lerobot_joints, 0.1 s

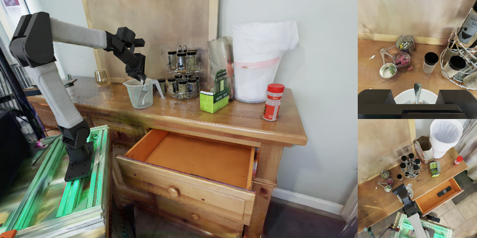R joints 42 85 70 -25 -7 -7, 289 286 123, 48 61 -63, 79 -62 1, 23. Camera 207 -587 340, 25 85 -47, 95 -32 -7
{"j1.pos": 42.3, "j2.pos": 84.5, "j3.pos": 69.8, "j4.pos": -24.8, "j5.pos": -7.3, "j6.pos": -6.5, "grip.pos": 31}

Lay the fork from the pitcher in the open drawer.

{"j1.pos": 42.2, "j2.pos": 86.8, "j3.pos": 67.9, "j4.pos": -22.3, "j5.pos": -6.5, "j6.pos": -5.8, "grip.pos": 32}
